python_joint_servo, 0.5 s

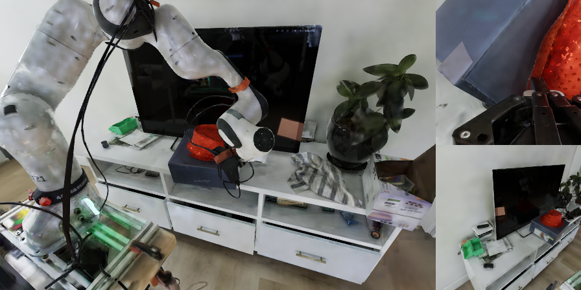R joints -24 44 -25 -111 77 110 -78, 482 -294 354, 48 58 -66, 19 67 72, 0. Camera -174 -631 906, 71 42 -56, 48 -88 -5
arm.servo_j([-0.423, 0.762, -0.440, -1.941, 1.341, 1.913, -1.361])
arm.gripper.move(0.000)

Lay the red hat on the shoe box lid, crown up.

arm.servo_j([-0.418, 0.754, -0.444, -1.953, 1.340, 1.917, -1.365])
arm.gripper.move(0.021)
